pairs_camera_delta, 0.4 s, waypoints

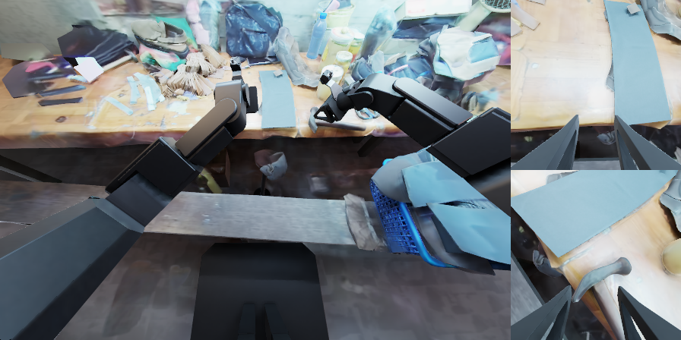R 232 -209 569, -37 -3 93, 63 -74 23, 51. L -33 -218 537, 13 -25 96, 99 -5 -15, 39. Base. Camera 468, 1 -49 -87

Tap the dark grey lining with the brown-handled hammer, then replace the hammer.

R: position x=+30 y=+3 z=-6 rotation rx=+1.5 ry=-0.7 rz=-12.6 grip=+1 | L: position x=-17 y=+5 z=-16 rotation rx=+1.9 ry=-0.7 rz=-0.3 grip=+1
